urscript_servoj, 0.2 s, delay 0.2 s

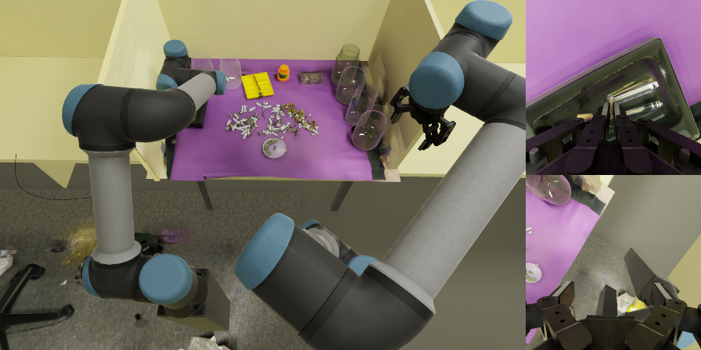R joints -221 -116 98 -71 -91 18, 301 -334 425, -3 1 -100, -85 -52 2, 85. L joints -186 -48 81 -123 -90 114, 723 313 32, 0 0 -100, -87 50 1, 4. Camera -152 11 1017, 49 0 -87, 1 -100 1
servoj([-3.8497, -2.0192, 1.7163, -1.2384, -1.5805, 0.3130]) # right
rq_move(0) # right
servoj([-3.2440, -0.8371, 1.4076, -2.1384, -1.5712, 1.9920]) # left
rq_move(242) # left

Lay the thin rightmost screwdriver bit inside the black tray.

servoj([-3.2451, -0.8382, 1.4027, -2.1326, -1.5712, 1.9906]) # left
rq_move(197) # left
